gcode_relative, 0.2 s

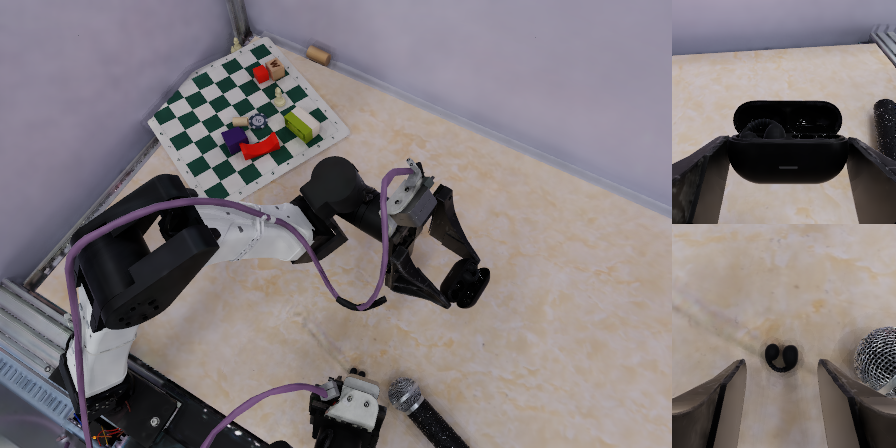R 187 -16 64, 89 18 -41, 22 -97 5, 44. L 365 -68 206, -13 -99 12, -99 13 2, 69. Camera 142 -5 753, 35 19 -92, 49 -87 1

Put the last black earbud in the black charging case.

T1 G91 G1 X-0.8 Y-2.4 Z-5.1 A0.1 B-0.6 C-0.3 S43.1
T2 G91 G1 X-0.1 Y0.4 Z0.0 A0.0 B0.0 C0.0 S27.6
